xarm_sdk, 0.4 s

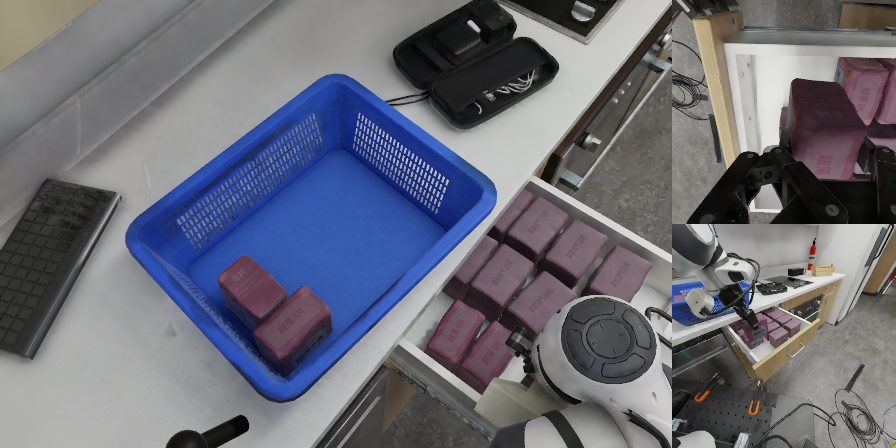R 382 -36 44, 20 -16 -97, 59 81 -1, 53. Camera 146 204 851, 49 5 -87, 3 -100 -4
arm.set_servo_cartesian([382.0, -36.0, 44.3, -179.3, 14.8, 144.0])
arm.set_gripper_position(560)

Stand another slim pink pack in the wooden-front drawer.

arm.set_servo_cartesian([388.0, -37.1, 13.1, -180.1, 14.8, 142.3])
arm.set_gripper_position(136)
